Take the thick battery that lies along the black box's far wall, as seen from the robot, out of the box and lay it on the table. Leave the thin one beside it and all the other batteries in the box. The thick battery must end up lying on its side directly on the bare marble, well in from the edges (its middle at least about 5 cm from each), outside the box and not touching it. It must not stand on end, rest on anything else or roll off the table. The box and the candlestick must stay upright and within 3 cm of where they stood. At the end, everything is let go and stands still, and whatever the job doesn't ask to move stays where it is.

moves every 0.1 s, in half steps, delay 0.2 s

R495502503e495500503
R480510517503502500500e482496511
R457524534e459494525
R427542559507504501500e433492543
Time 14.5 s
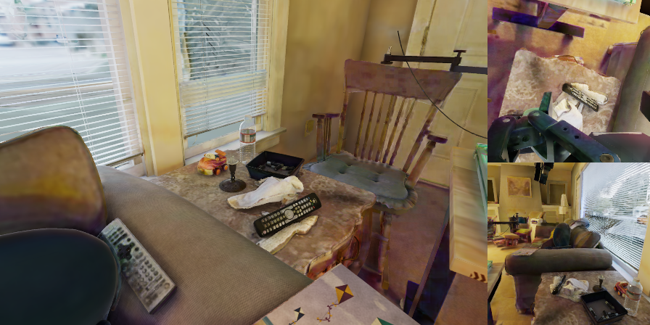C525 R583474437507595469460475412088e665404377

R399560579508504499500e402492560
R372580598510506501500e373496578
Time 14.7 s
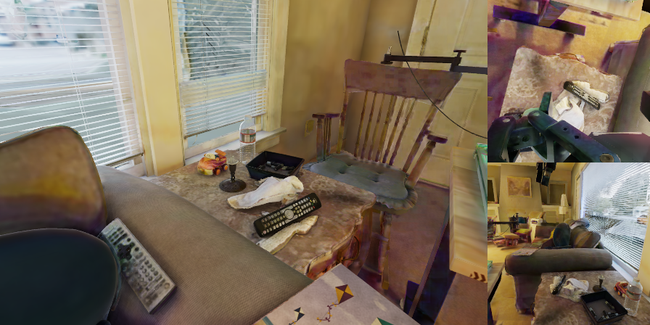C525 R580476440506595471459476412088e662403379

R353602610511506499500e350506592
R338626619511506499500e333522603
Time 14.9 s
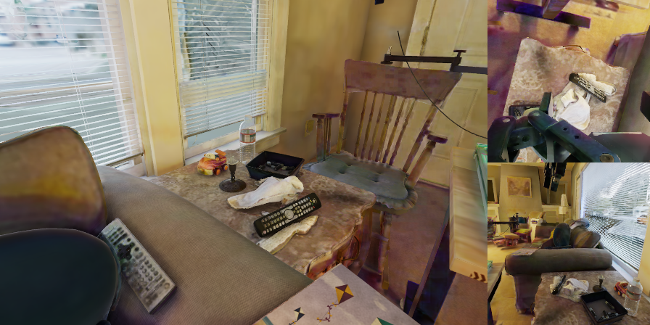C525 R573481446505596474458478412088e656403383

R331650626513506498500e320540611
R330674628514508499500e314562616
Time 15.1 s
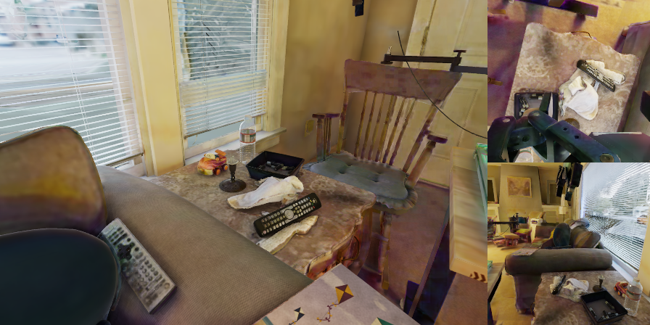C525 R562490453505597478458482411088e646403389

R376630596508506499500e361554586
R378644590508506499500e364570583
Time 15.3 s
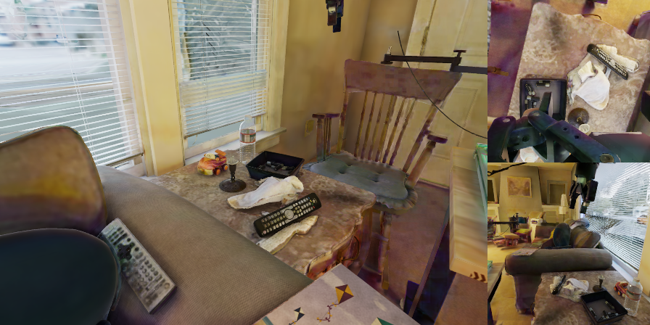C525 R551502462504598481457485411088e634406396

R376660591511506502500e364588580
R367694594514506505500e355612583
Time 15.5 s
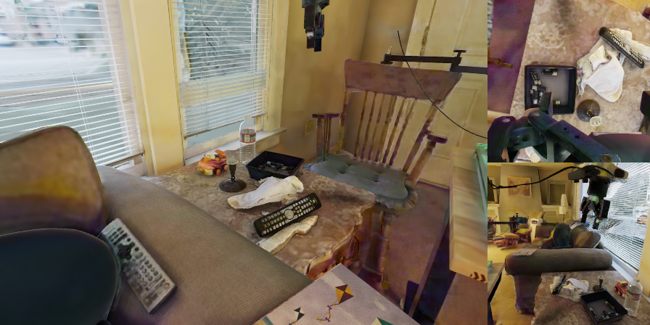C525 R543515468505598483457487411088e624410402

R371728589516504503500e351636585
R405672563511504502500e388610561
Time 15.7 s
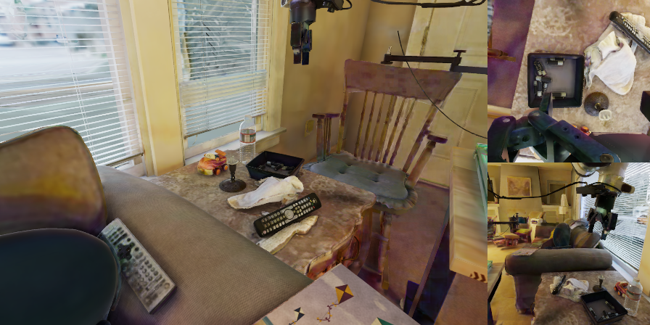C525 R535527475504599487456490411088e615416408

R413678554511504502500e397620556
R418678548512504505500e408626550
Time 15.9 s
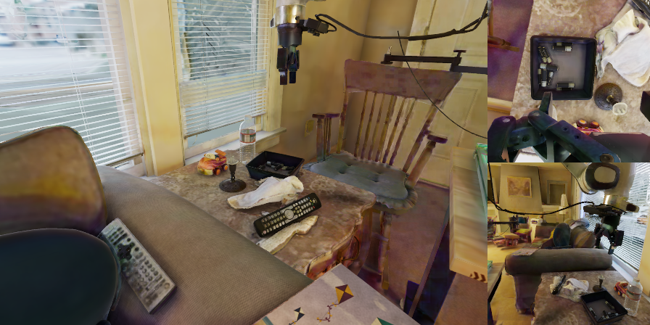C525 R528544479504599490456493410088e606425413

R424690545513504506500e414638547
R434700536510504506500e421646542
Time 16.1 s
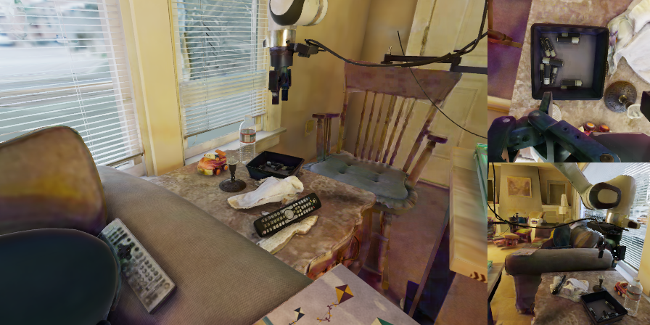C525 R524557482504600493456495410088e599433417

R445692529509504505500e432644536
R455664521509502505500e447628528
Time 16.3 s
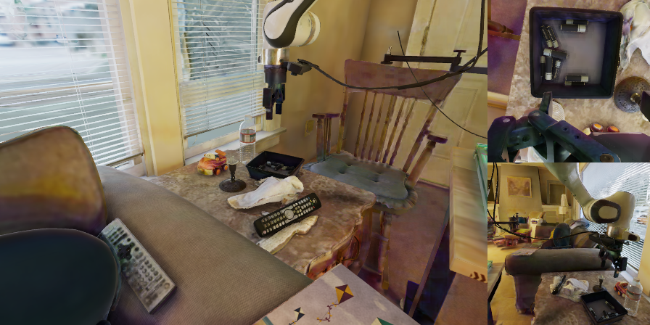C525 R521572484503600496456497410088e593442420

R460624518509502505500e462604520
R466578515506504505500e475572510
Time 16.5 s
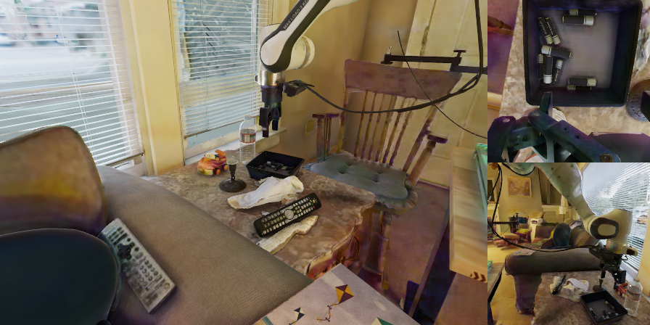C525 R519586485503600497456499410088e589451422

R470536513503504505500e488542505
R474508512503504505500
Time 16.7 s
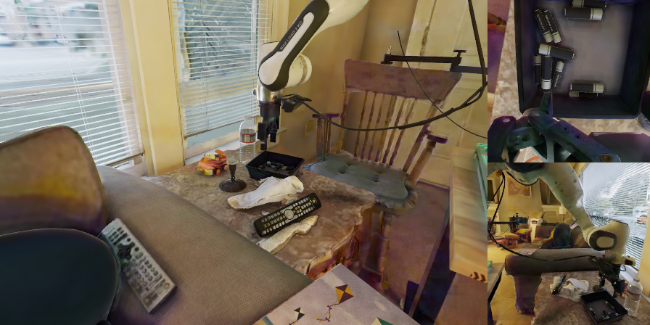C525 R518595486503600499457500410088e587457423

R478494510502504504500
R481494507
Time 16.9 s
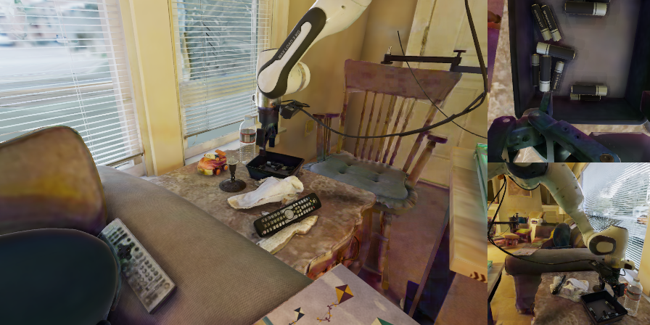C525 R517597486502600499457500410088e586460424

R485496505
R489498504
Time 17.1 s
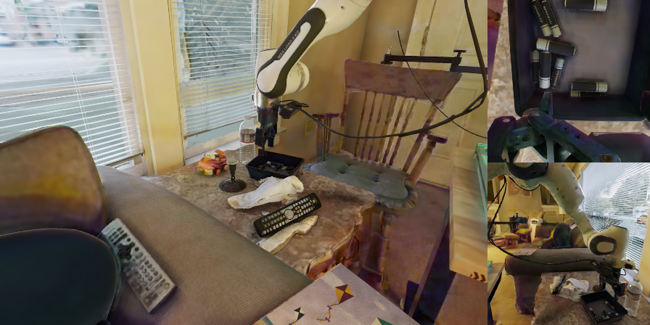C525 R516596487501600499457500410088e586460424

R490500502
R493502502
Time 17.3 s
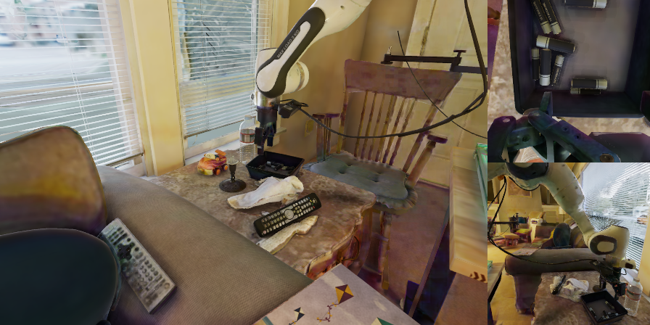C525 R516596487501600499456500410088e586460424

R496502502
hold
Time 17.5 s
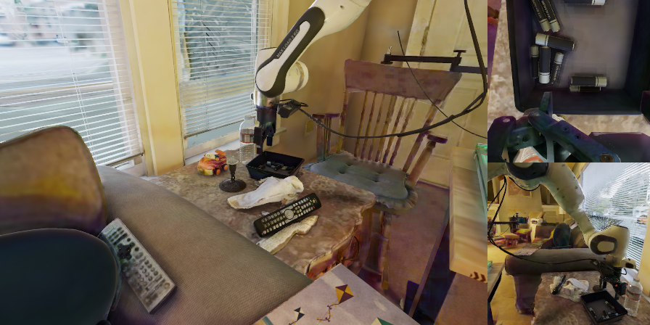C525 R515596487500600499455500411088e586460424

hold
hold
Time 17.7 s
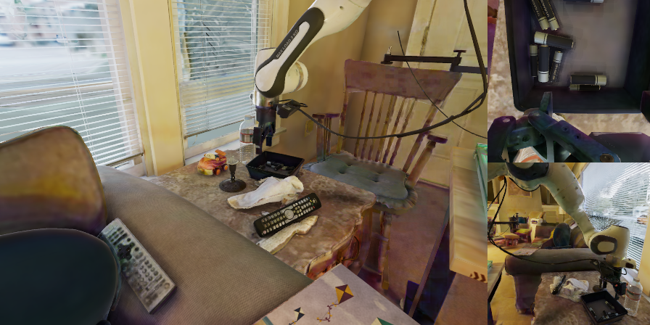C525 R515596487500600500455500411088e586461424

hold
hold
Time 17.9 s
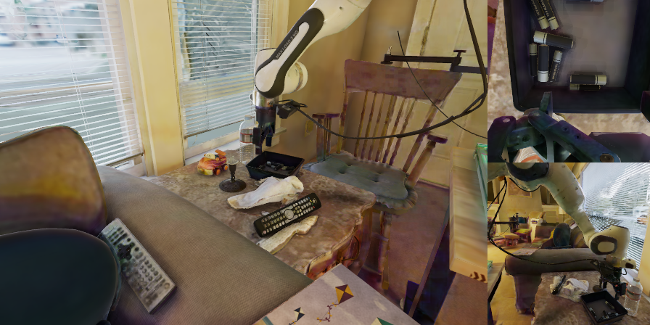C525 R515596487500600500455500411088e585461424

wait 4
R500524497503502508475
R494550498510502516475
R497548497510502516478
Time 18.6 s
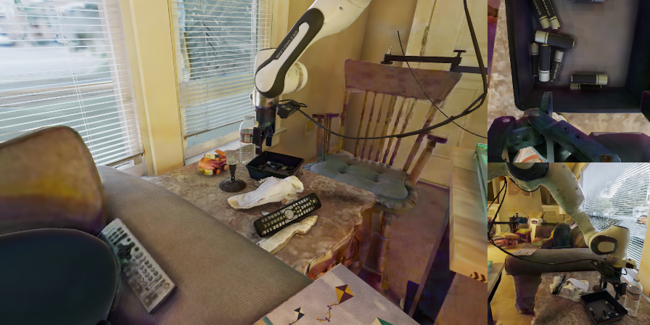C525 R515596487500600500455500411085e585461424

R498558493508500515487
R495552493507500517500
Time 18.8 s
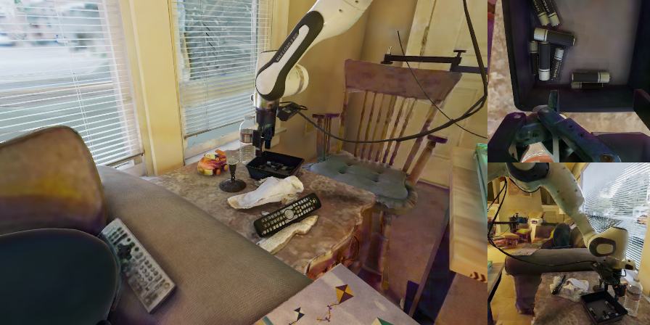C525 R514600488496600503453501412067e585463424

R492540493505500515500
R494536495504498514500
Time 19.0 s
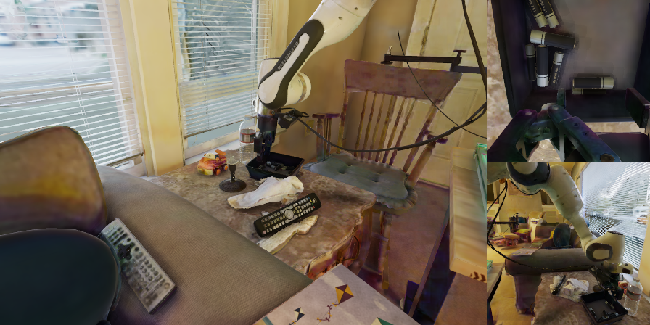C525 R514605488494600505452501412063e584465424

R494530498502498513500
R496526499502498513500
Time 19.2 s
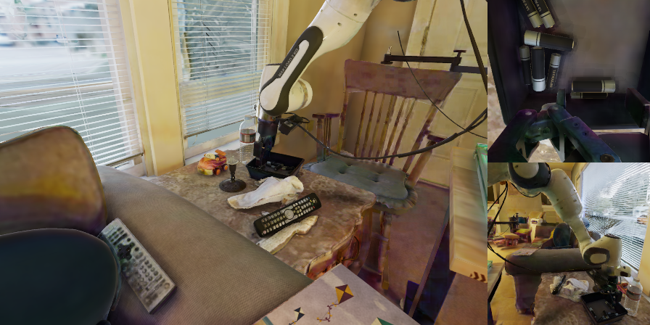C525 R514608487492599506452501413063e584467424

R497518500502496510500
R497516500502496510500
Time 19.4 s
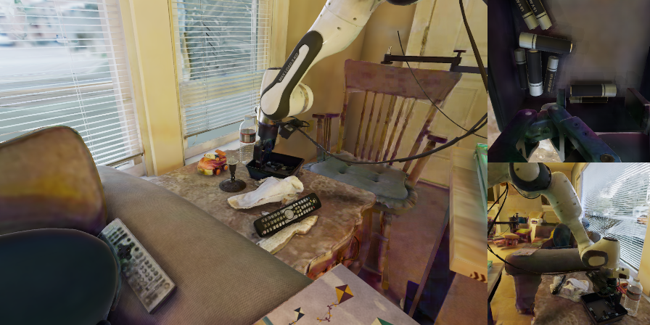C525 R514610487490599507451501413063e584468424

R494516500502496510500
R493516499502496510500
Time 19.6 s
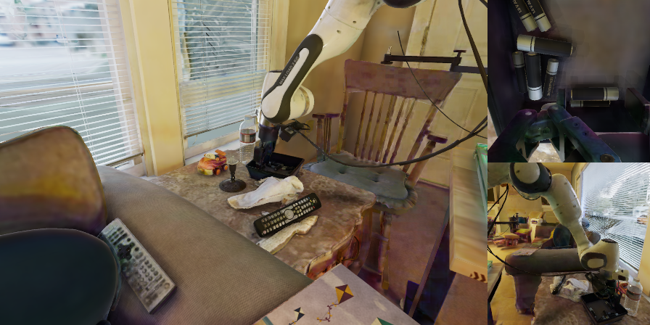C525 R514611487489599508451502413063e584469425

R496514499501494508500
R496512499501494508500
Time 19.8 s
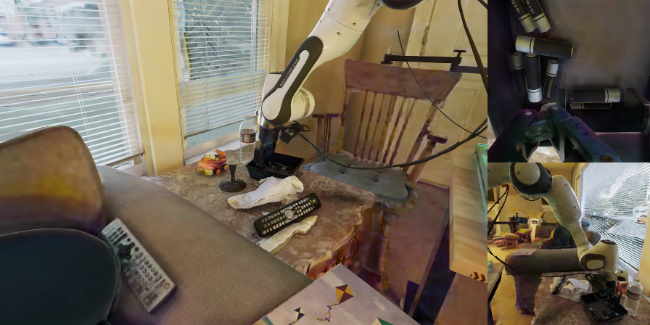C525 R514613487489599508450502413063e584470425

R494510500499494507500
R493506502499496507500
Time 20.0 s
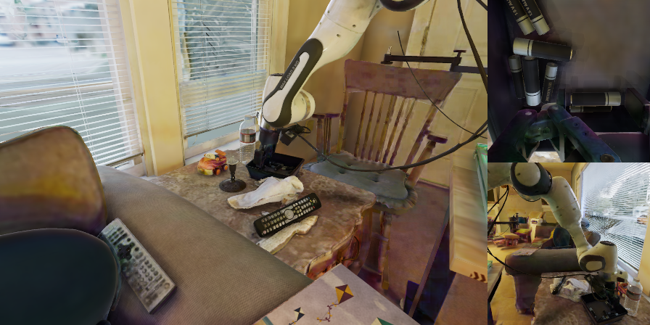C525 R514614487488599509451502413063e584471425

R492504503499496507500
R490502502499496507500
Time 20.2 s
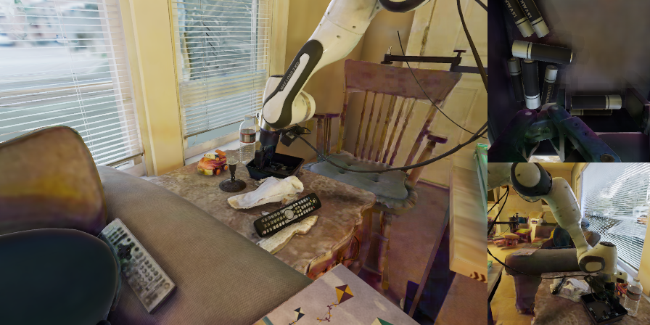C525 R514614487488599508451501413063e584471425

R490502502499496507500
R490502502499494507500
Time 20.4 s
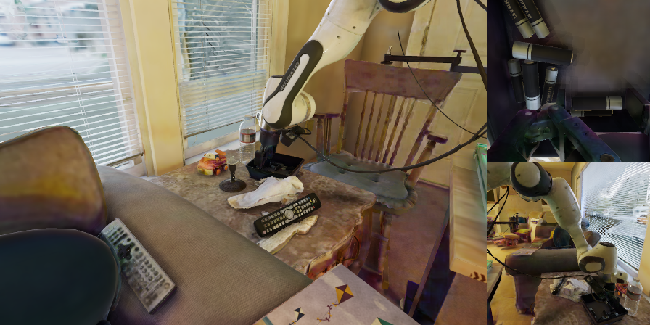C525 R514614487488599508450501413063e584471425

R492502501500494506500
R495500503500496506500
R497500503
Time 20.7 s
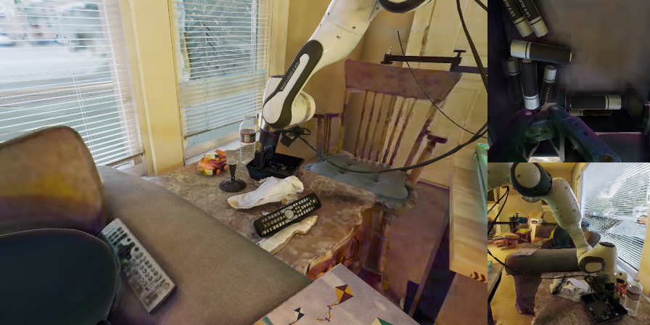C525 R513615487487599508451500413063e584472426

hold
hold
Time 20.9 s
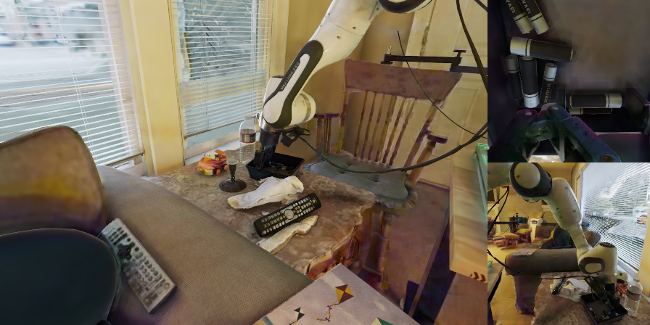C525 R513615487485599508452500412063e584472427

hold
hold
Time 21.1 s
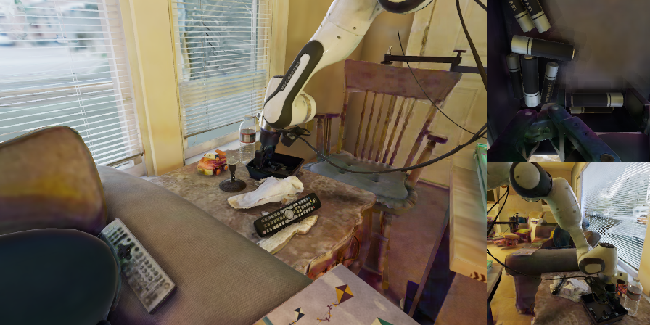C525 R513615487485599508452500412063e585472427

hold
hold
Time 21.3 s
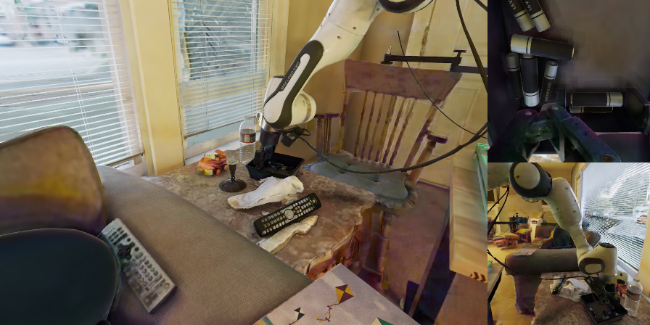C525 R513615487485599508452500412063e585472427

hold
R501500498500500500460
R501500498500500500460
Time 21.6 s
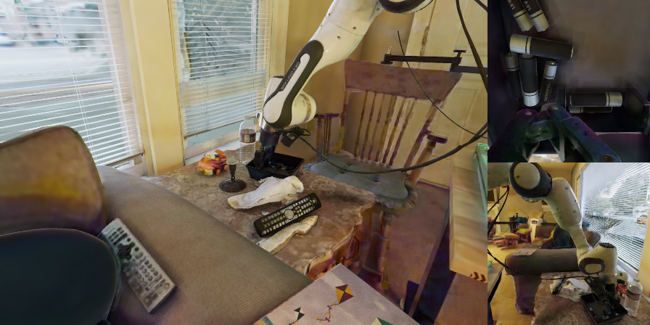C525 R513615487485599508452500412063e585472427

R501500498501500498460
R501500498501500498460
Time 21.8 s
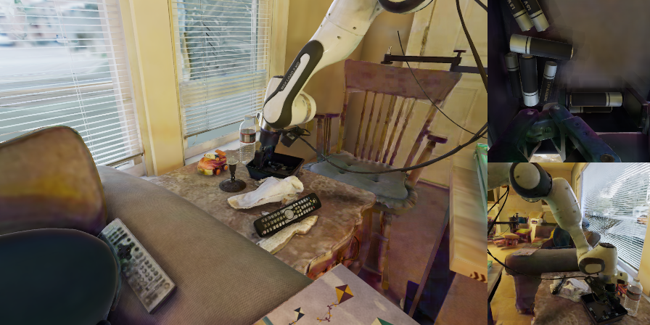C525 R513615487485599508452500412051e585472427

R501500498501500498460
R501500498501500498460
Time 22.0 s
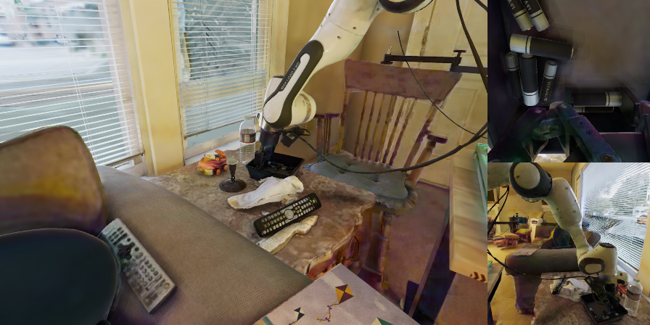C525 R513615487485598508452500412050e585472427

hold
hold
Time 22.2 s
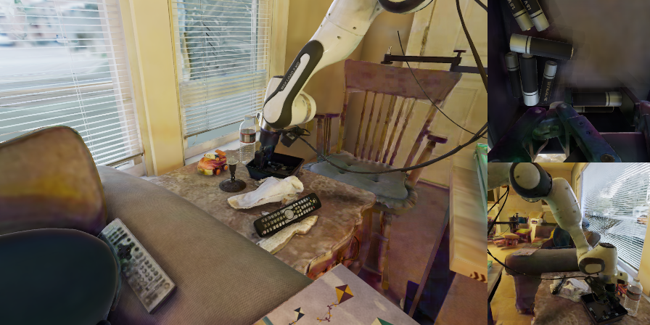C525 R513615487485598508452500412050e585472427

hold
hold
R503488500
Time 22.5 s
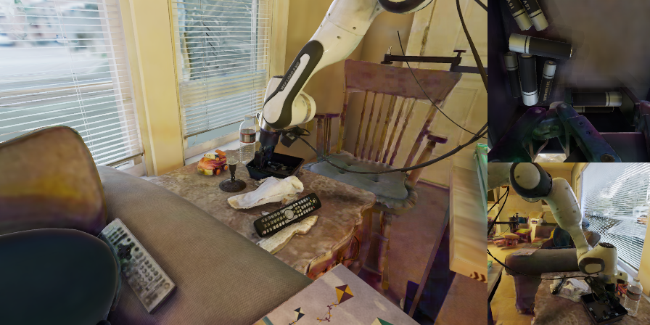C525 R513615487485599508453500412050e584472427

R503476500
R510450498
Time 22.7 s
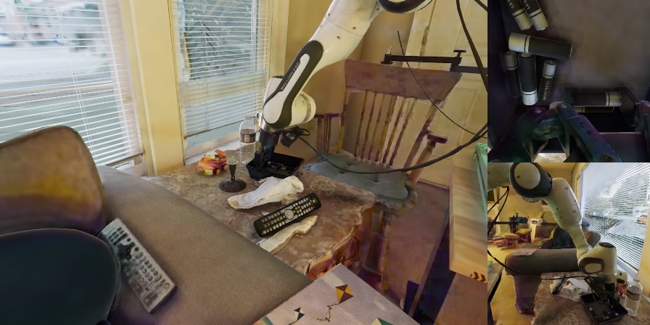C525 R513614487485599508453500412050e584472426

R517424493
R546400474495502496490
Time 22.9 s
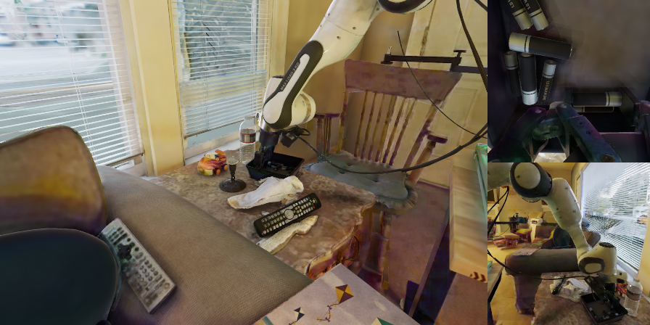C525 R513614487485598509453501412050e584471426

R576386452492502493490
R597402438492502491490
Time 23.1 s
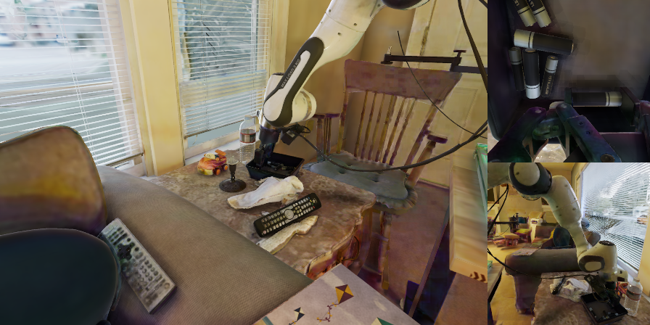C525 R513609487485598509453501412050e585466426

R607424429492500491490
R609446428492500491490
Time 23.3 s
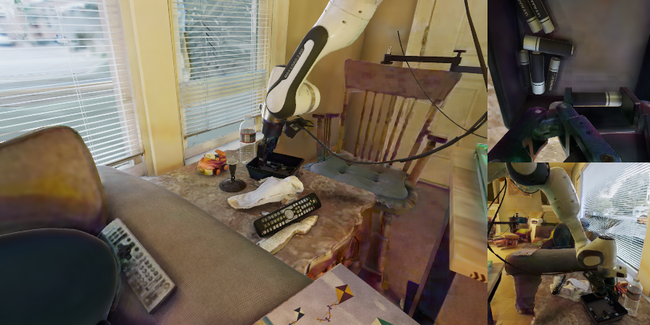C525 R518603485487599508452501412050e587459424

R583462445495498493490
R577472448495498493490
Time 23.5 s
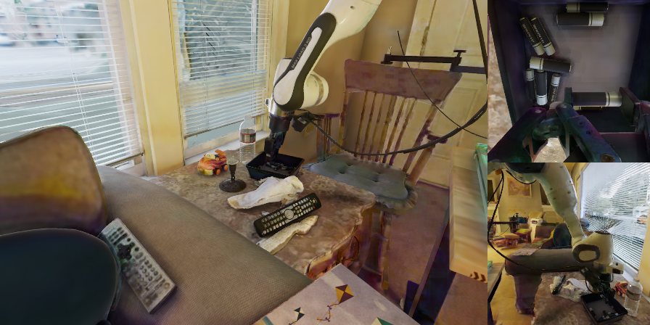C525 R525600480489599506452500413050e589452423

R577476448495498493490
R586478445495498493490
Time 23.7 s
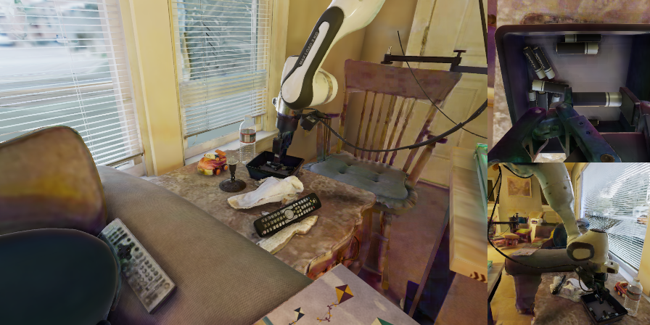C525 R531599477491599505451500413050e590448422

R565476456497498495490
R566478454497496495490
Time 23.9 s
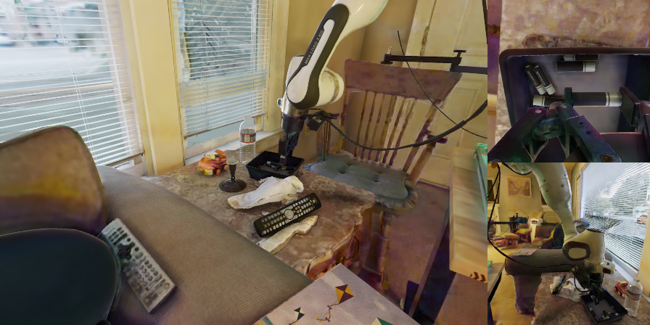C525 R536599473493600504451500413050e591446421

R571478453497496495490
R580482445495496493490
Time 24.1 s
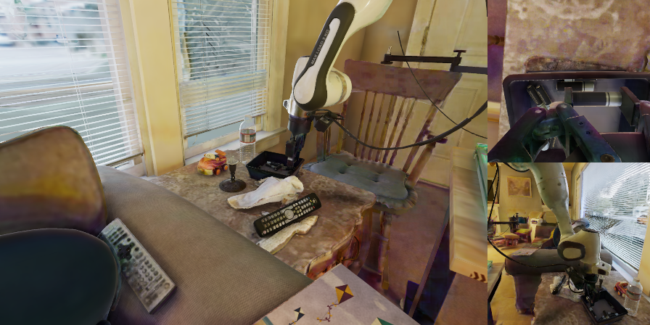C525 R541599470495600504451501413050e592444421

R561482458495498496490
R557498459495498496490
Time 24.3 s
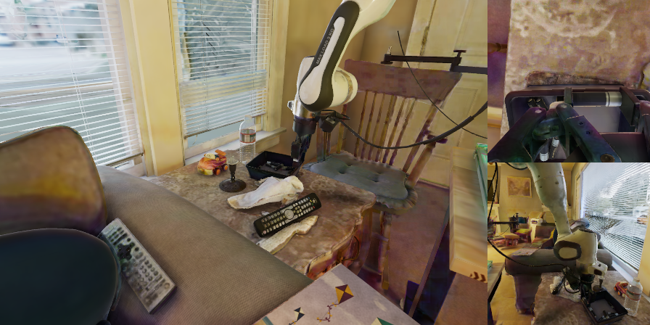C525 R547600467497600503451501413050e593442420

R554516462
R555530461497496497490
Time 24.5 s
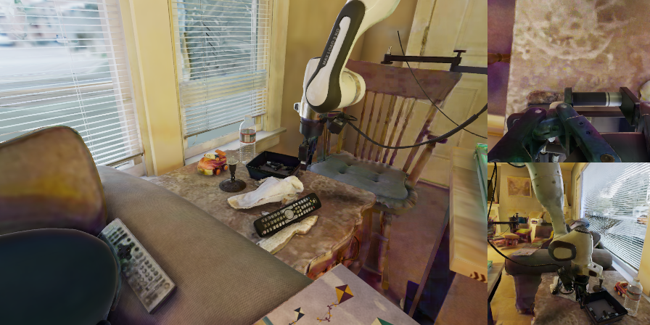C525 R551600464499600502451501413050e594441420

R540528469
R523536477
